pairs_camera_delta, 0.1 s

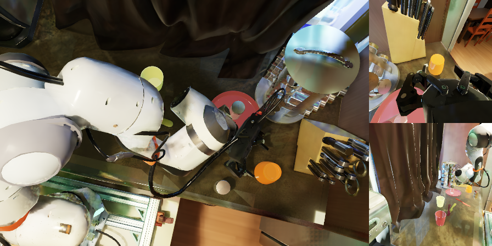R 226 119 913, 69 53 49, -51 84 -18, 88. Camera 1024, 0 -20 -98

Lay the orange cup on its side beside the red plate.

position x=-2 y=-1 z=+8 rotation rx=+1.5 ry=-1.7 rz=-0.7 grip=-1
